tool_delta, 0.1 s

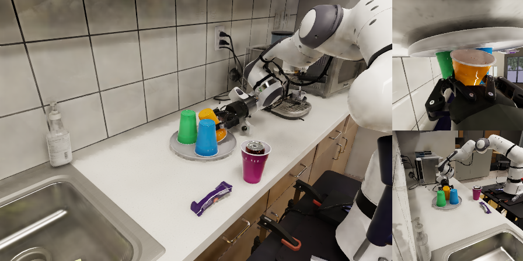R 48 449 918, -82 20 -54, 54 -6 -84, 72. Camera 654, 0 46 89, 100 0 0

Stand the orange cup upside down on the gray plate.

R505491489502506494501
